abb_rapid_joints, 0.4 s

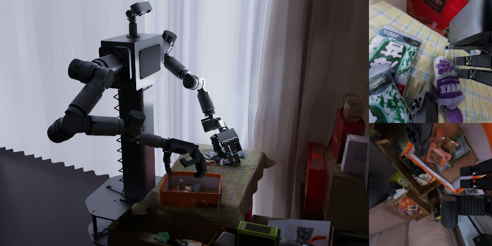R joints -101 29 -132 129 141 19 43, 394 -362 138, 10 -34 -93, -97 -24 -1, 89, tips -59 -43 148, -86 -145 147, -62 -165 144, -6 -90 63. L joints 28 107 -98 31 61 -57 2, 489 77 18, 11 -1 -99, 78 -62 9, 59, tips -56 80 130, -74 156 130, -44 165 129, -11 105 33. Camera 907 -1738 897, -32 88 -34, 94 35 0
T_ROB_R: MoveAbsJ [-101.3,28.8,-132.5,129.3,141.3,19.3,42.8], vmax, fine, tool0;
T_ROB_R: g_MoveTo 89.4;
T_ROB_R: Set_thumb [-58.9,-43.4,148.3];
T_ROB_R: Set_index [-85.9,-144.6,146.5];
T_ROB_R: Set_middle [-62.5,-165.1,144.0];
T_ROB_R: Set_ring [-5.7,-89.8,63.1];
T_ROB_L: MoveAbsJ [28.2,107.3,-98.3,31.5,61.5,-57.4,2.4], vmax, fine, tool0;
T_ROB_L: g_MoveTo 59.4;
T_ROB_L: Set_thumb [-56.3,80.0,129.8];
T_ROB_L: Set_index [-74.1,156.0,129.8];
T_ROB_L: Set_middle [-44.0,165.2,129.3];
T_ROB_L: Set_ring [-11.2,105.0,32.5];

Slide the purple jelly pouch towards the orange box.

T_ROB_R: g_MoveTo 91.7;
T_ROB_R: Set_thumb [-58.8,-43.9,148.1];
T_ROB_R: Set_middle [-62.4,-165.1,144.0];
T_ROB_R: Set_ring [-5.6,-90.0,63.9];
T_ROB_L: MoveAbsJ [19.2,110.4,-103.9,50.9,44.4,-58.2,20.3], vmax, fine, tool0;
T_ROB_L: g_MoveTo 44.6;
T_ROB_L: Set_thumb [-56.1,79.2,130.3];
T_ROB_L: Set_index [-74.2,156.2,129.8];
T_ROB_L: Set_middle [-43.8,164.7,129.3];
T_ROB_L: Set_ring [-11.3,105.1,32.2];
